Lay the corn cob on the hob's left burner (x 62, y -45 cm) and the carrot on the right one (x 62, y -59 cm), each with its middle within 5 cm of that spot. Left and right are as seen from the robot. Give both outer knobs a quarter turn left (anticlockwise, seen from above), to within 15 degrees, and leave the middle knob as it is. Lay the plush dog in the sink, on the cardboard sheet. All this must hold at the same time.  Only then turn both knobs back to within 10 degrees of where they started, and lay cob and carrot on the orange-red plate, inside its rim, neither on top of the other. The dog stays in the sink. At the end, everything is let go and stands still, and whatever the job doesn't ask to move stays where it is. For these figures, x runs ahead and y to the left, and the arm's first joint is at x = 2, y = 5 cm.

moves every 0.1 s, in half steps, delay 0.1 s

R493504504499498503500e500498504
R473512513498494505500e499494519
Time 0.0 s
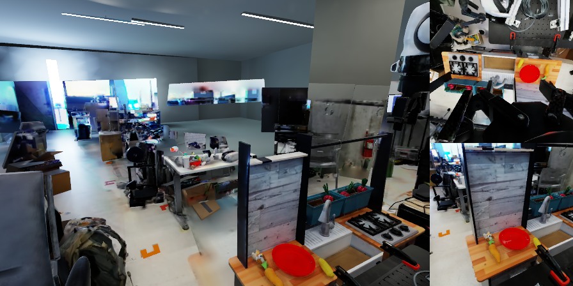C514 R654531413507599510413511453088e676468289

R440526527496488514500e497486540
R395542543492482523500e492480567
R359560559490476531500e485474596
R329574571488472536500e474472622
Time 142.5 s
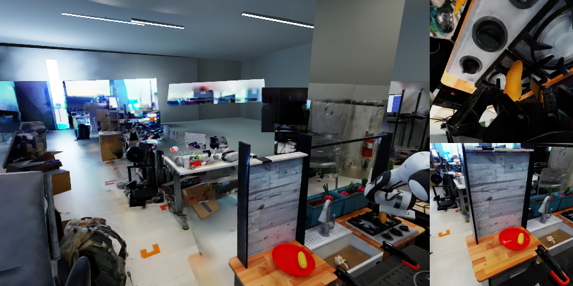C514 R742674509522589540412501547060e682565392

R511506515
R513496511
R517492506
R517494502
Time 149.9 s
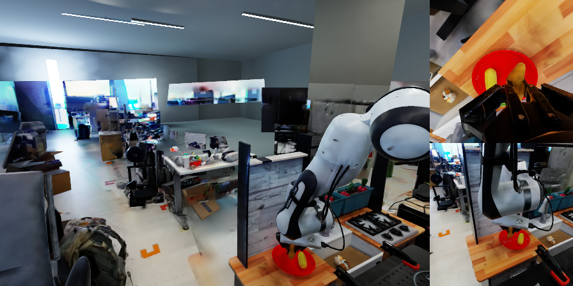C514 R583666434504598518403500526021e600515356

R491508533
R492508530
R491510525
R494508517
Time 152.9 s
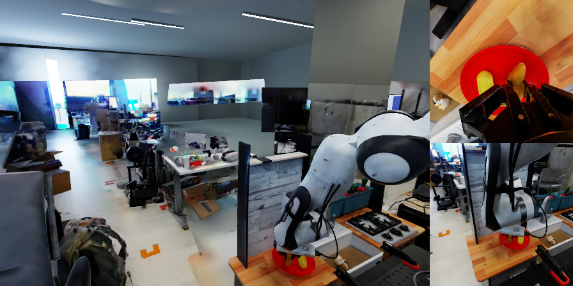C514 R583680440506598518404501527026e599529362

R497512504503498501519
R499508503501500502510
hold
hold
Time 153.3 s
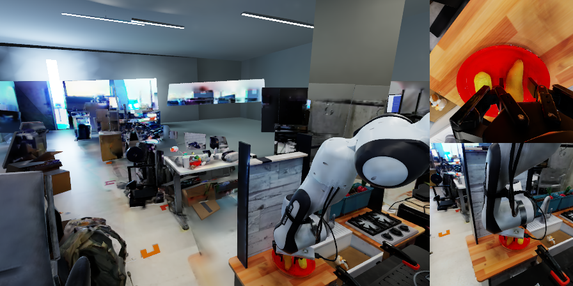C514 R583682440506598520404500527050e599531362

R498496501
R499496498
R501496497
R501496497
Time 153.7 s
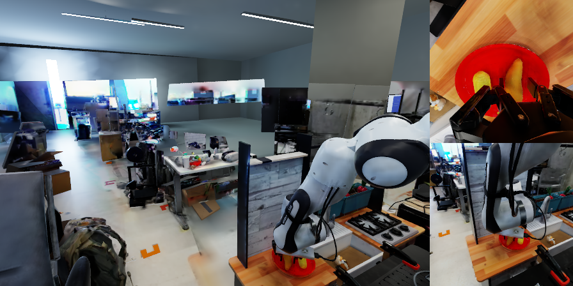C514 R582682441505598520404500527050e599531362

R501496497
R500496496
R500496496
R500496496
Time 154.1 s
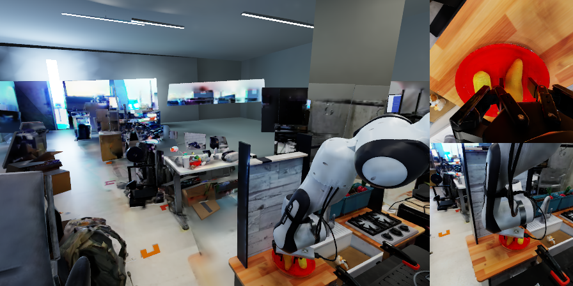C514 R582682441505598520404500527050e599531362

R500484496
R499470494
R499434489
R501400481
R502368471498500497539
R505348460498500497539
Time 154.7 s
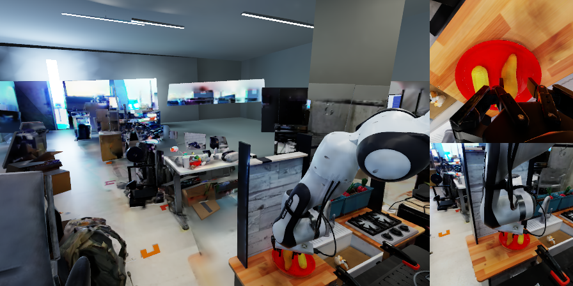C514 R581675442504598521404498527051e600526361

R509356454495500496535
R512374452495500496525
R517406456494502494516
R522432465494502494507
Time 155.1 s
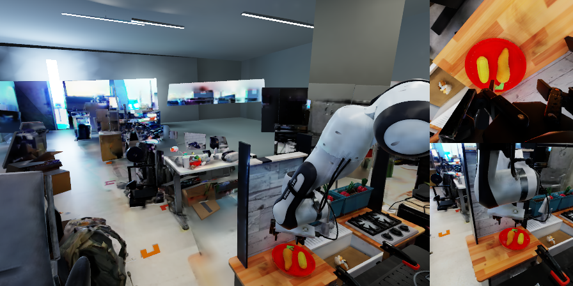C514 R578658440503598522403497526081e601512354

R522460474496502493500
R521478481497502495500
R519488485499500494500
R516492488499500494500
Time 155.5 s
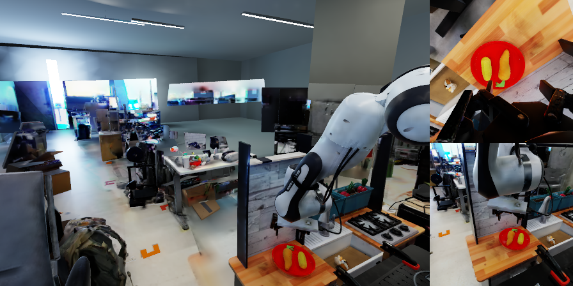C514 R579650437503598520404497526088e602505350

R513490490499500494500
R509490492
R507490492
R505492493
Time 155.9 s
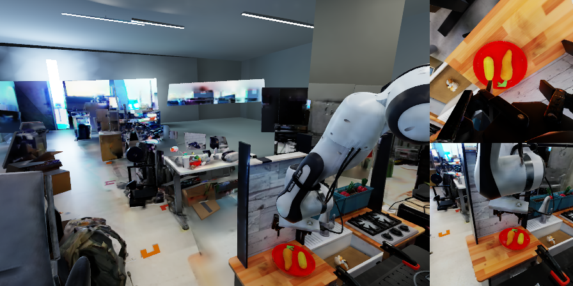C514 R580650436504598520403499525088e602505350

R502496495
R502498499
hold
hold
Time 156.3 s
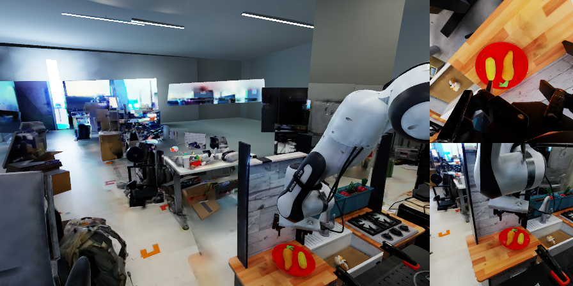C514 R581649435506598520403500526088e602504349

hold
hold
hold
hold
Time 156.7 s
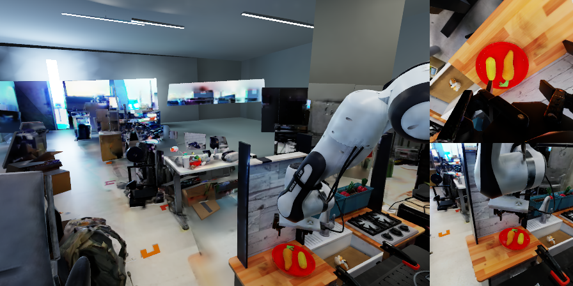C514 R581649435506598520404500526088e602504349

hold
hold
hold
hold
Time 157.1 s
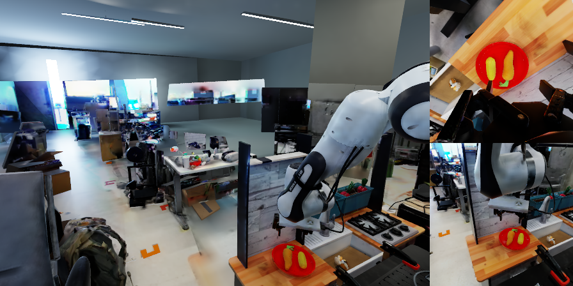C514 R581649435506598520404500526088e602504349

hold
hold
hold
hold
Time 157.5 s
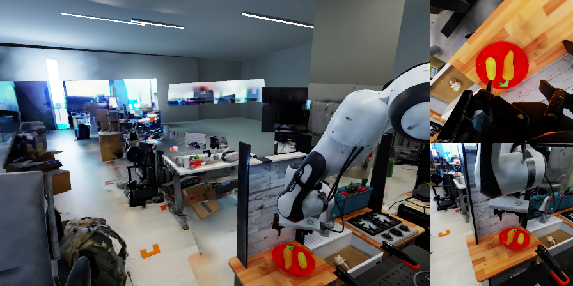C514 R581649435506598520404500526088e602504349

done
